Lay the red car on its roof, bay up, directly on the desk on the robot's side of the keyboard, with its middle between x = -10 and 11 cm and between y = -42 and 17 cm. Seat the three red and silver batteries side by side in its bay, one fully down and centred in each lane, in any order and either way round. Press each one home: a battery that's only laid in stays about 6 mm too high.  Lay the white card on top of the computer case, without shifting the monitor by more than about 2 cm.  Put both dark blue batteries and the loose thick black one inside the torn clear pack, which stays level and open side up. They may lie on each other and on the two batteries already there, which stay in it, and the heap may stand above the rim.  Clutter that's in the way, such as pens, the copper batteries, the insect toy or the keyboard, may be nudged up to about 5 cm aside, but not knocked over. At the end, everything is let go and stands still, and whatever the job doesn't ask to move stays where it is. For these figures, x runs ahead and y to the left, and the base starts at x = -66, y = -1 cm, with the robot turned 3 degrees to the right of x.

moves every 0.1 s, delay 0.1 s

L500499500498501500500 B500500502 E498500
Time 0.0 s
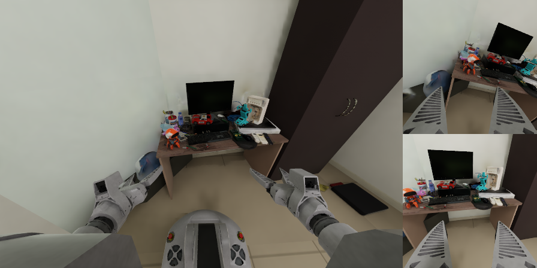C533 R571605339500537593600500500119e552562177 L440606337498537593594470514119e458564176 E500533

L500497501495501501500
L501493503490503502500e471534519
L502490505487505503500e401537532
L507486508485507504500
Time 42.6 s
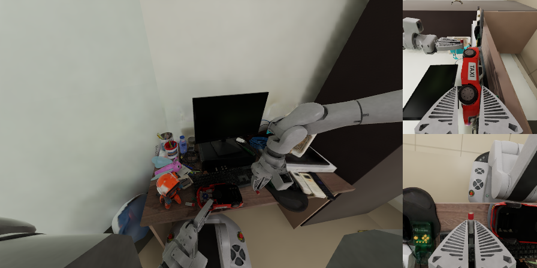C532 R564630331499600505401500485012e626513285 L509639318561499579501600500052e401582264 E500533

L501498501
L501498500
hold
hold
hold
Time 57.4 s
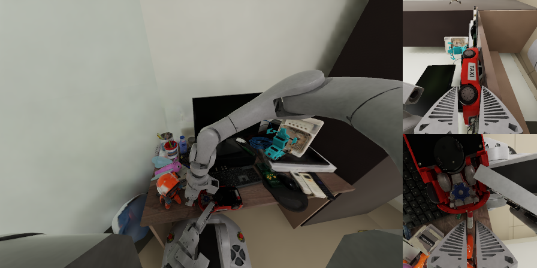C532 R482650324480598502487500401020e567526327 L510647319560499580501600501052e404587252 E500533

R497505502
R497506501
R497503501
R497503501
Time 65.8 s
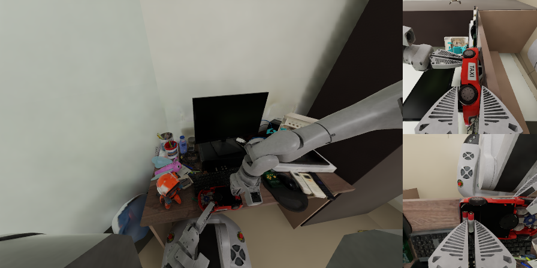C532 R540641332498598521401500490012e617519301 L510647319560499580501600501052e404587252 E500533

R500499499496500500500
R500496498491500499500
R500495501487499499500
R501497502484499498500
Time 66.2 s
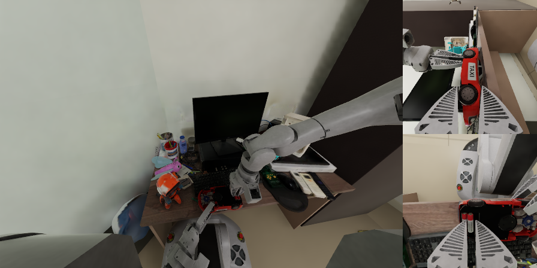C532 R540641330498600509401499490017e615517303 L510647319560499580501600501052e404587252 E500533

R501499502490499499483
R500500502497499500483
R500501498
hold
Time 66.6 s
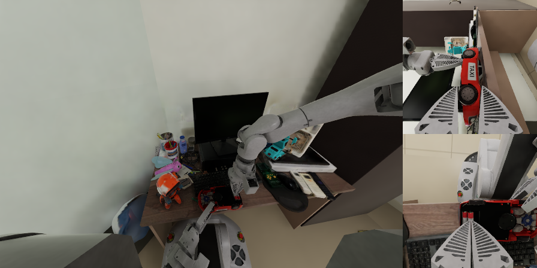C532 R540640332500600501401500489000e611516307 L510647319560499580501600501052e404587252 E500533

R500500498
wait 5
R500502500
R500505500500499499500
R501505500
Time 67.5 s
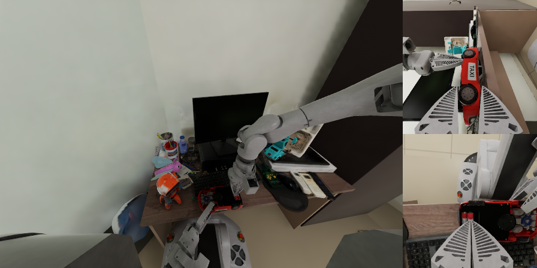C532 R540641331499600500401500489000e611516307 L510647319560499580501600501052e404587252 E500533

R501505501
R501505502
R501505502
R501505502
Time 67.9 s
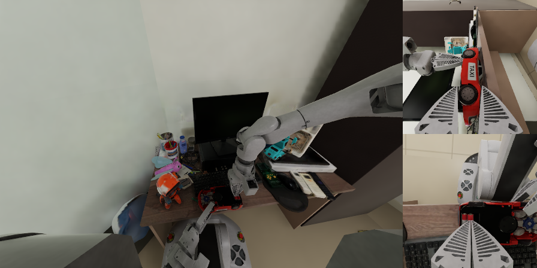C532 R540642330500600500401500488000e610517307 L510647319560499580501600501052e404587252 E500533

R500505502
R500504502
R501504502
R501504502
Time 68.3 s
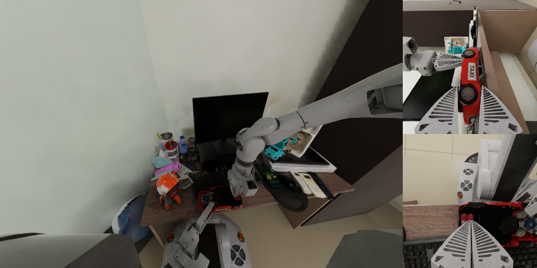C532 R540643330500600500401500488000e610517308 L510647319560499580501600501052e404587252 E500533

R500500500
hold
hold
R501500500
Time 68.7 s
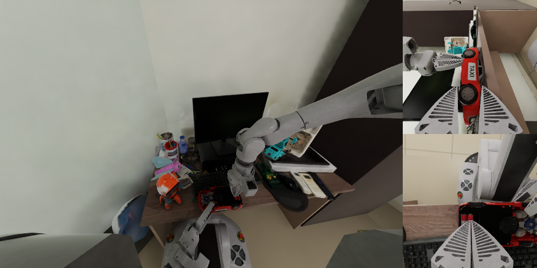C532 R540643330500600500401500488000e610517308 L510647319560499580501600501052e404587252 E500533

hold
hold
hold
hold
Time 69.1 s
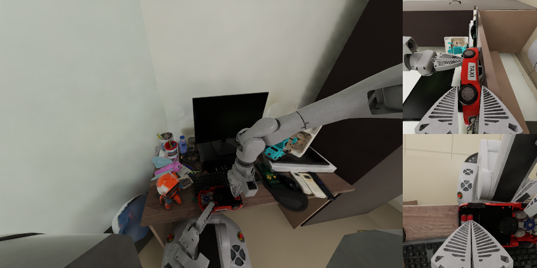C532 R540643330500600500401500488000e610517307 L510647319560499580501600501052e404587252 E500533

R501493502 L500499500500499500514
R501485502 L500499500500499500511
R511478502499502500500 L500499500500500500510
R521474505499504500500
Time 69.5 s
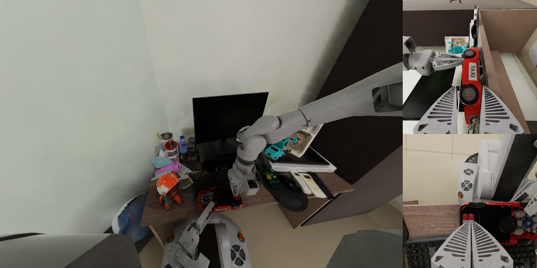C532 R541639330500600500401500489000e612515306 L510647319560498580501600502058e404587251 E500533

R516482504500503500500 Le499500492
R520488505501504500540 L498501498e497498490
R530491504500506500540 L495503493
R536489509500507500529 L494502493499502500500
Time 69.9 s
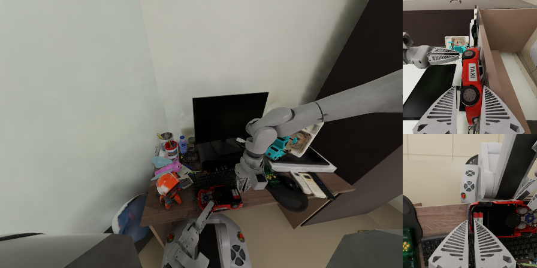C532 R550633331500600499400500496034e618513299 L509647318560498580501600502060e403586249 E500533

R525491508500505500506 L496500496
R525491508501504500500 L491499493500502500500
R532491507500505500500 L487498488500503499500
R536489509501507500500 L484498485500504499500e486488489
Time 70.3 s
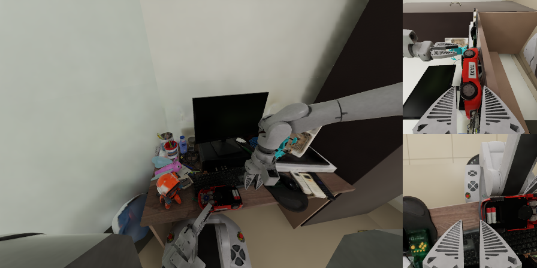C532 R562630334500600499400500503039e623513290 L506647315562498578501600501060e400584248 E500533

R525492508501505500500 L490499489e490491488
R525492507501505500500e506495486 L491498485499503501500
R532491507500506499500e506494484 L489494486499503501500
R534485514501506500500 L486491487500504501500
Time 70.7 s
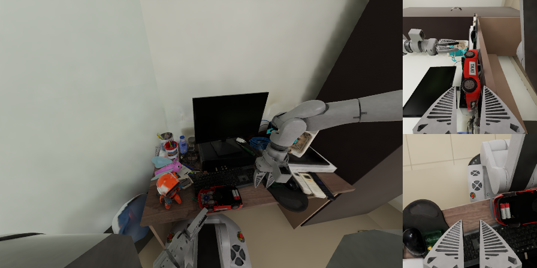C532 R574628336500600499401500511039e627514283 L501646310565500576500600500060e395579246 E500533

R524490508501504500500 L491493491500503501500
R518493504500504500500 L498482499498501504500e483479493
R519494504500504500500e502493493 L503469504495499507500e477470494
R519494504500504500500e501491494 L503465502494499508500
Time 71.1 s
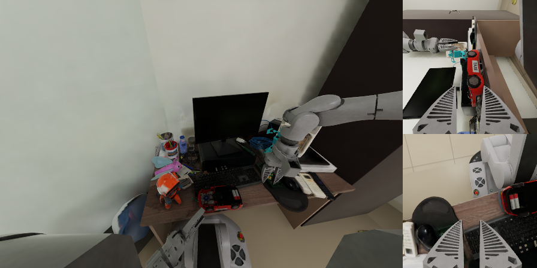C532 R583626337500600498402501517039e629514278 L499640310565507575494600496060e389572245 E500533

R509492507 L502466510494498509500
R501495504 L503467517494498511500
R498498500 L503471516495498509500
L502478524495498510530
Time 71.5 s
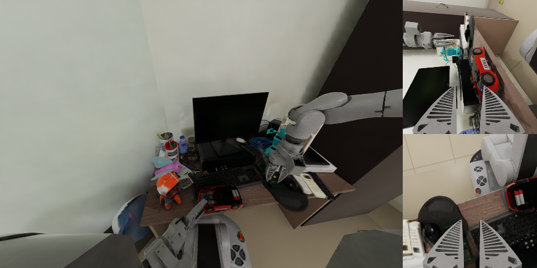C532 R586624339501600500402501519039e629512277 L500630314561524576481597485060e383562247 E500533

L503484533493497513530
L503485527496498509517
L503486529496498508500
L502491535494497512500e505509508
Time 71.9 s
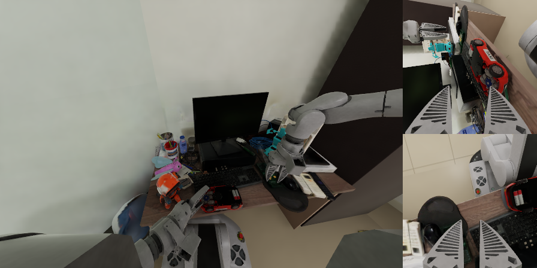C532 R585624339500600500402500519039e629512277 L499628324553542574466590473088e382559251 E500533

Re499495502 L505486530496498509500e506512505
Re499495502 L507489525495498508500
R500499503 L505492532493498512500
L506486531496498508500
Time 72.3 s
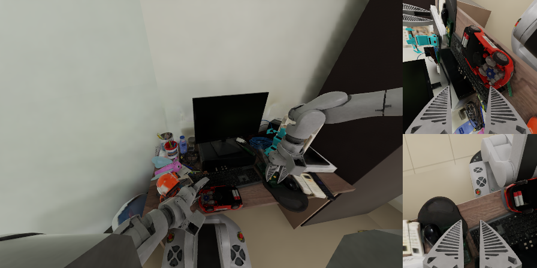C532 R585624339500600499402500518039e629511277 L499628335541558570453579461088e386565256 E500533

L505485533497498509500
L499491537493497514500
L494490541493497515500
L491492539495499511500e513468578
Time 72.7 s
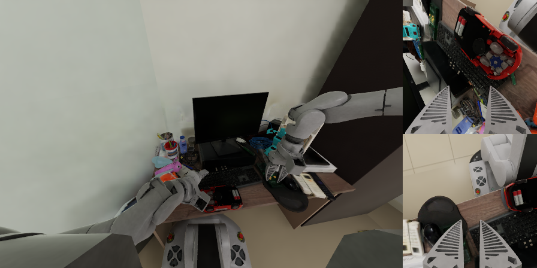C532 R585624339500600500402500519039e629511277 L497628346527573563442565450088e394570271 E500533

L493493526498499507500
L487486527502496507500e519413604
L480485535500494511500e551386618
L472489541497493517500e561381604
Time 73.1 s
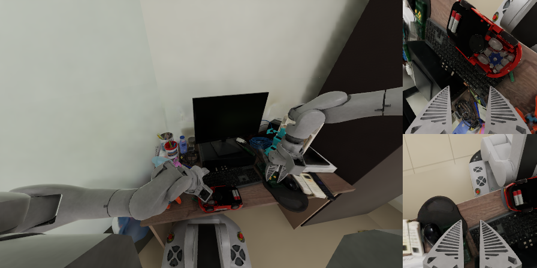C532 R585624339500600500402500519039e629511277 L499632346524580556438556446088e402555297 E500533

L458492551495492523500e561383584
L449493557495492527500e557395562
L453490558495493526500e552415540
L473487549496495519500e541445522
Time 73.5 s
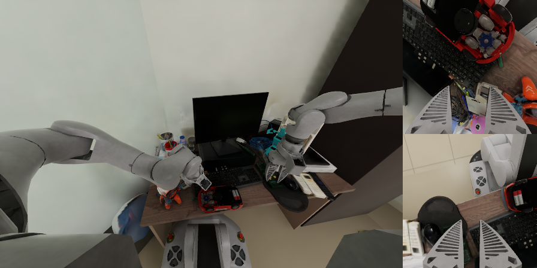C532 R585624339500600500402500519039e629511277 L483635357494590544431528433088e417530319 E500533

L493492528498499510500
L497498516498500507500
L495502511496500507500
L496502512496500507500e521484505
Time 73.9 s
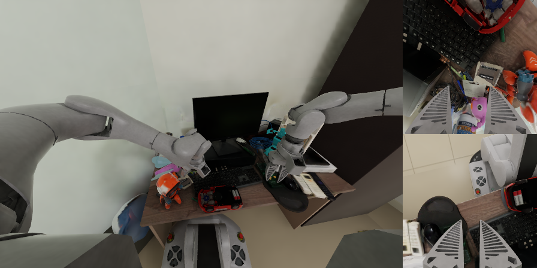C532 R585624339500600500402500519039e629511277 L477635365480590538430514430088e427518323 E500533

L498501511497500505500e521484504
L500498511498500504500
L501499509498500503500
L501501506498500503500
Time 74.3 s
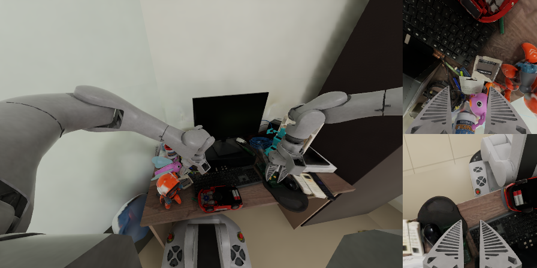C532 R585624339500600500402500519039e629511277 L474636368473590533431506428088e434513325 E500533

L501500505499501502500e516487501
L502501504499501502500e518484501
L503496509500501502500
L503498507499501502500
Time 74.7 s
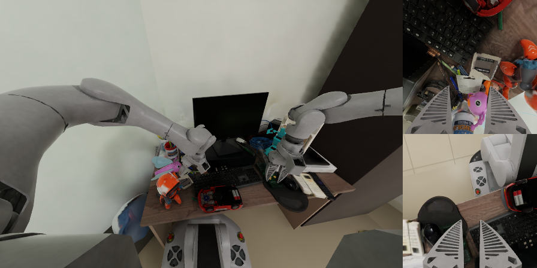C532 R585624339500600500402500519039e629511277 L473637369469590531432502427088e439510325 E500533

L503500502
L504500500e506494500
L504500499e505494500
L506498503
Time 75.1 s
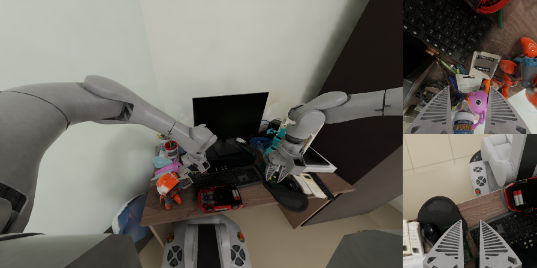C532 R585624339500600500402500519039e629511277 L472637369467590530431499427088e441509325 E500533

L505499502
L504500500
L502500500
L502500500
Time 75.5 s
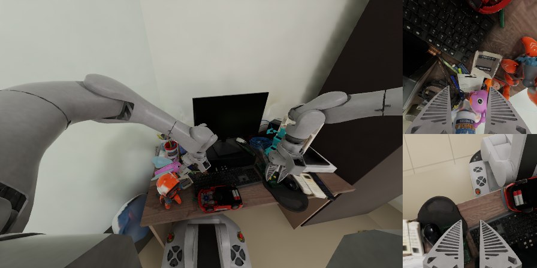C532 R585624339500600500402500519039e629511277 L473637370468590531431500428088e441509325 E500533

L501503501500500500495
L499504501499500500495
L496510503498500501500
L494515504497500502500e516497500
L495512502e519492500
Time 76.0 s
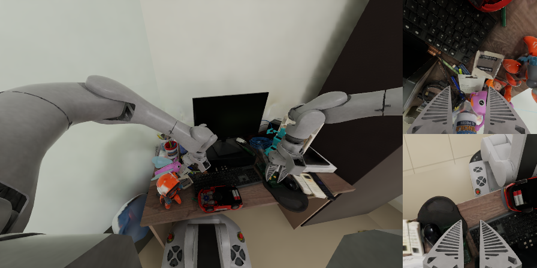C532 R585624339500600500402500519039e629511277 L472641370467590527431497427084e443509325 E500533

L498505507500501502500
L497506506500501502500
L496509503499501502500
L496509501e512498499
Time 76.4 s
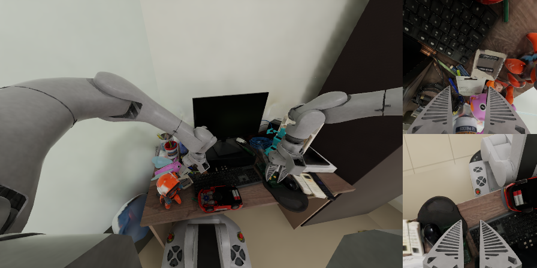C532 R585624339500600500402500519039e629511277 L471643372465590527431495428084e448508325 E500533

L496507502499500501500e513496499
L499502504
L498503504499500501500
L496505501
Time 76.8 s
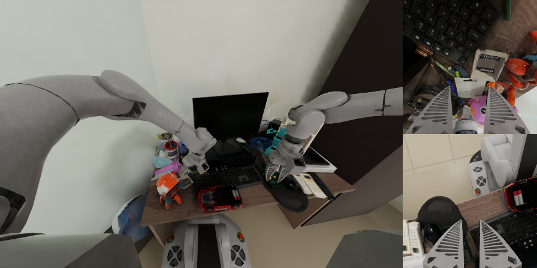C532 R585624339500600500402500519039e629511277 L471645373465590527430494428084e451508325 E500533

L495506500499500502500
L496505500e510498499
L498503500e509496499
L500499502
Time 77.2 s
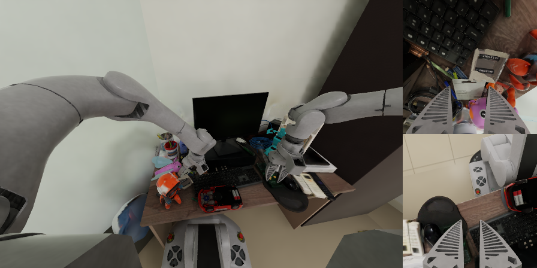C532 R585624339500600500402500519039e629511277 L470647372463590526431492428084e453508325 E500533

hold
hold
hold
hold
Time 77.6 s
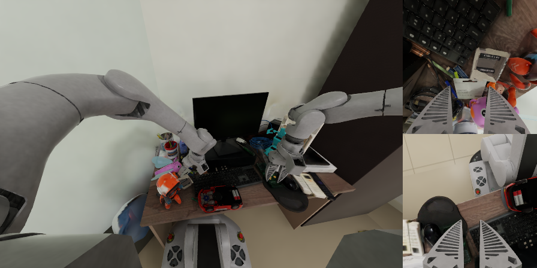C532 R585624339500600500402500519039e629511277 L470647373463589526431492428084e453508325 E500533

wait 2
L499502501
L499505501
L499506501
L499506501
L498506502
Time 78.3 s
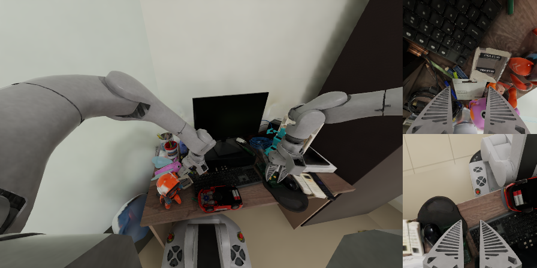C532 R585624339500600500402500519039e629511277 L469649373463589526431492428084e454509325 E500533

L498506503
L499504502e504499500
L499504502e505499500
L500504503
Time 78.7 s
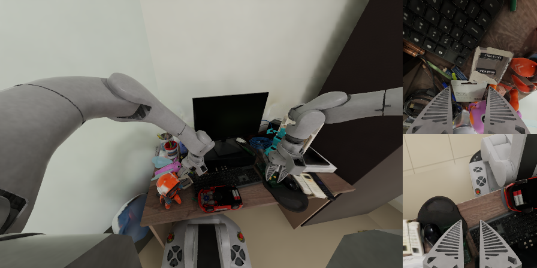C532 R585624339500600500402500519039e629511277 L468651373463589526431492428084e454509325 E500533

L499503502
L499504500
L499504501
L498504501
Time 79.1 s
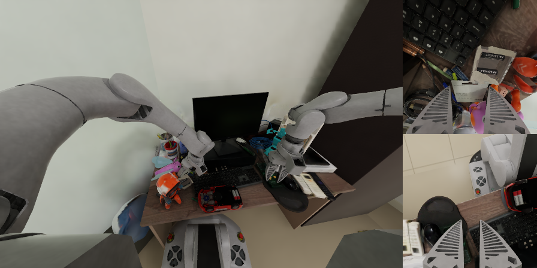C532 R585624339500600500402500519039e629511277 L468652374463589526431492428084e455510325 E500533

L499503501
L500502501
hold
hold
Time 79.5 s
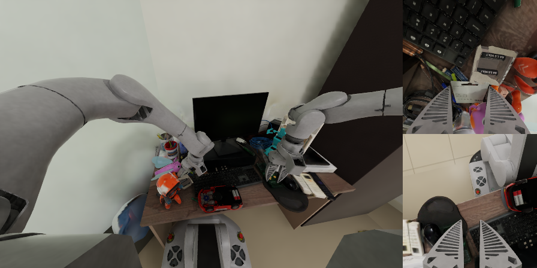C532 R585624339500600500402500519039e629511277 L468652374463589526431492428084e455510325 E500533

hold
L500501501500501500495
L500500501500501500495
L500500500500500500494
L500500500500500500494
L500500500500500500495
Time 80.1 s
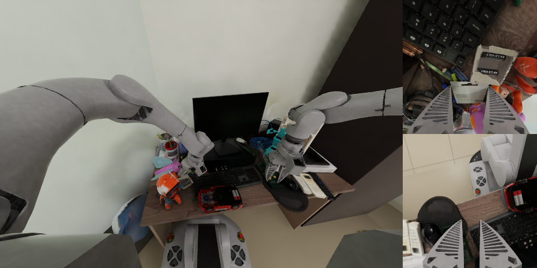C532 R585624339500600500402500519039e629511277 L468653374463589526430492429080e455511325 E500533

L500500500500500500495
L500498500501500501507
L500496500502500502500
L503493499503500504500
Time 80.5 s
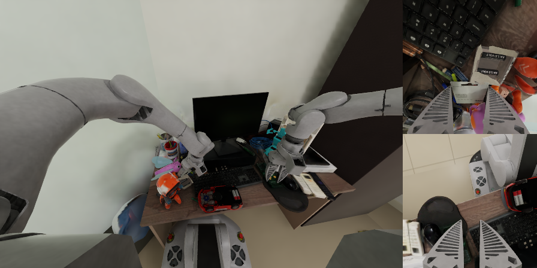C532 R585624339500600500402500519039e629511277 L468652374463589527430492429080e456511325 E500533

L505491499504500505500
L506493500503500503500
L505495500502500502500
L504496500
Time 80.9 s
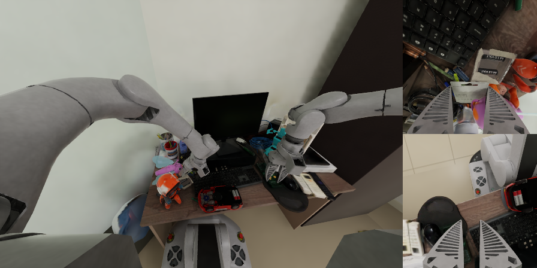C532 R585624339500600500402500519039e629511277 L470650373458586530431491428080e460511324 E500533

L503497500
L502498501
L501499501
hold
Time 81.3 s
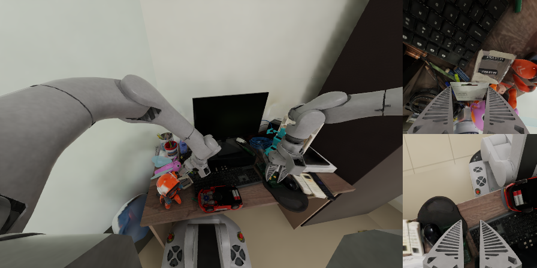C532 R585624339500600500402500519039e629511277 L470649373458585530431491429080e462511324 E500533

hold
hold
L502498499499500499500
L503496498498500497500
L506494494496500495500
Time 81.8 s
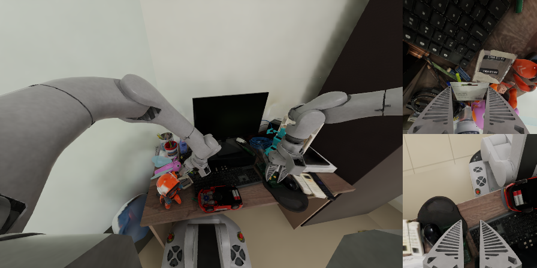C532 R585624339500600500402500519039e629511277 L471648373459586530431492428080e460509324 E500533

L509493492494500494500
L515493487496500494500
L518494483498500496500
L520494480500500497500
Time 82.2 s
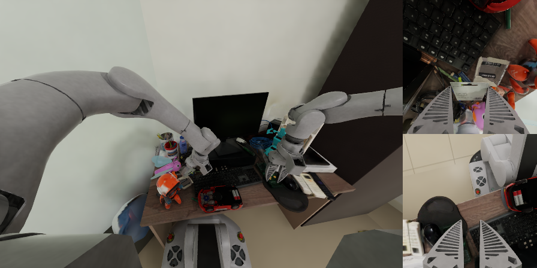C532 R585624339500600500402500519039e629511277 L477646369466591525430493429080e457506324 E500533

L522494480500500497500
L520490481501502497500
L518485484502505498500
L514472489504510500500e506473493
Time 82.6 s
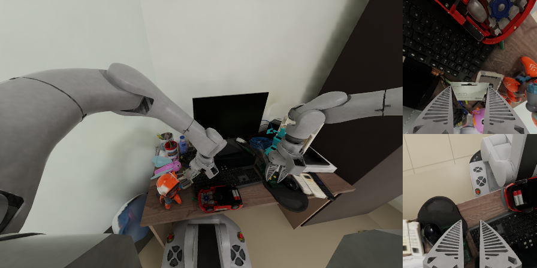C532 R585624339500600500402500519039e629511277 L485642361470591527428497431080e458501323 E500533

L511462494506514502500e505464489
L509458503507517503500
L509460508507518503500
L514472518505518502500
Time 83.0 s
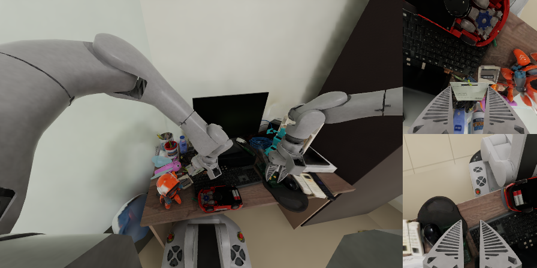C532 R585624339500600500402500519039e629511277 L489627361475588541415500448080e459490319 E500533

L519484526504517501500
L515492522502512501500
L515497522501510501500
L518501528501511500500
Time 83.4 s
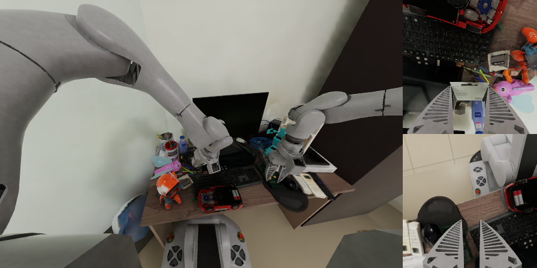C532 R585624339500600500402500519039e629511277 L496622370482586548406500465080e459485317 E500533

L520502531501513500500
L512502519501508500500
L511503517500507501500
L513504520500508501500
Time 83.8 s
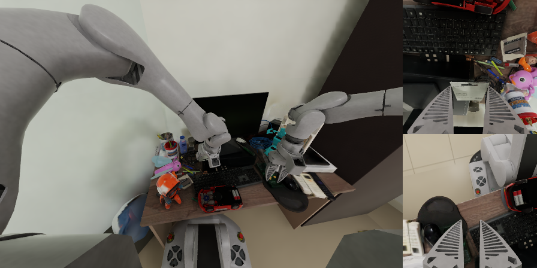C532 R585624339500600500402500519039e629511277 L502622380489585551403501477080e460485317 E500533

L513505520500508500500
L510505515500507500500
L506504508500504501500
L504506505
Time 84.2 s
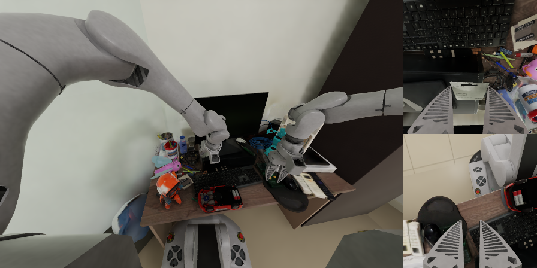C532 R585624339500600500402500519039e629511277 L507623387493585553401501486080e462487318 E500533

L503508505500502500500
L502509505e499509504
L502508503
L502507502499501501500
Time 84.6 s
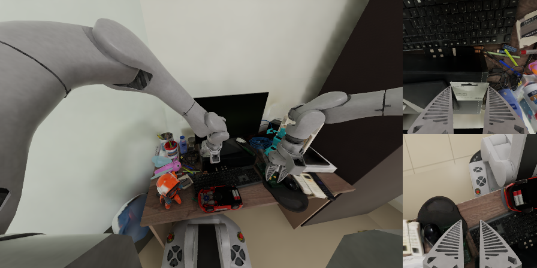C532 R585624339500600500402500519039e629511277 L508626389494584553401501487080e463489318 E500533

L502505501
L502505501
L501506501
L501507501
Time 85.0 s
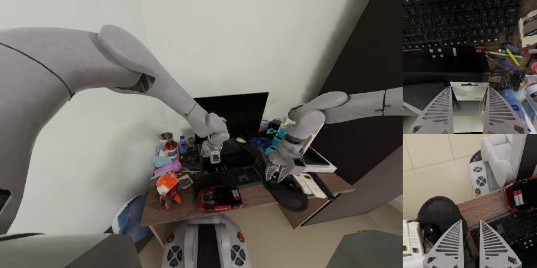C532 R585624339500600500402500519039e629511277 L509627390494585553401500488080e463491319 E500533

L500506500
L499504499
L499503499
L499502499
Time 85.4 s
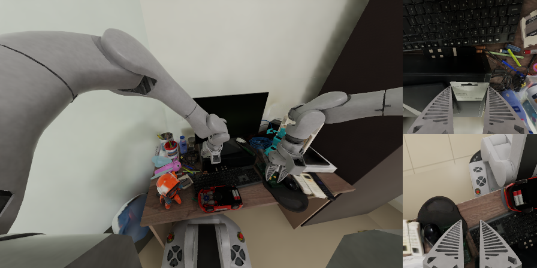C532 R585624339500600500402500519039e629511277 L509628390494585553401500488080e464492319 E500533

L499502499
L499502499
L499502499
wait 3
L500502500500501500514
L500502500500501500514
L500497497500500500509
L500492495
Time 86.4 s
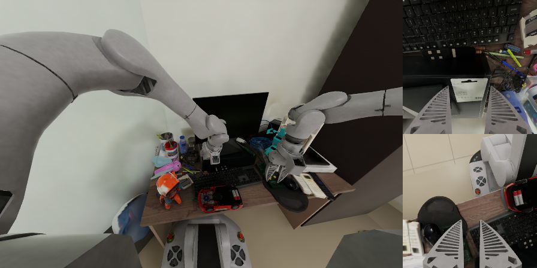C532 R585624339500600500402500519039e629511277 L509629389494585553401500489091e463491319 E500533

L499482491
L499475488500498499500
L493479489500492499500
L488486490500488499500
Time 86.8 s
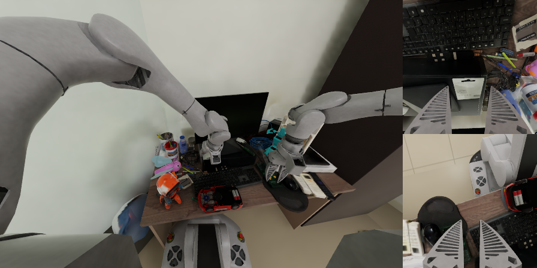C532 R585624339500600500402500519039e629511277 L507622384492585552401500485091e462487318 E500533

L484495490499484498500
L482500491498481498500
L481503491498480498500
L482503492498480498500
